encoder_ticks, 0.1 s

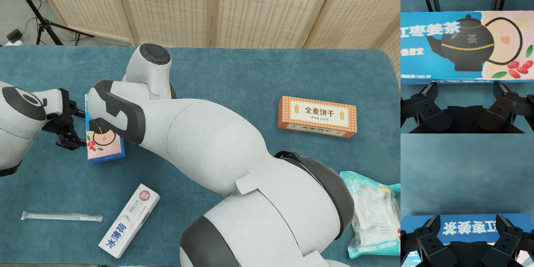R joints 25 51 10 -86 26 140 43, 584 205 37, -11 41 -91, -97 -24 1, 81. L joints 8 30 5 -121 -48 142 85, 560 318 32, 11 -41 -90, -97 -23 -2, 83. Camera 240 -29 852, 36 0 -93, 2 -100 1
2331,2625,2162,1074,2344,3642,2532,81,2139,2394,2100,677,1497,3661,3017,83

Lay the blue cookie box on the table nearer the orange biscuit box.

2335,2571,2166,1044,2350,3629,2553,81,2125,2323,2113,651,1534,3618,2960,83
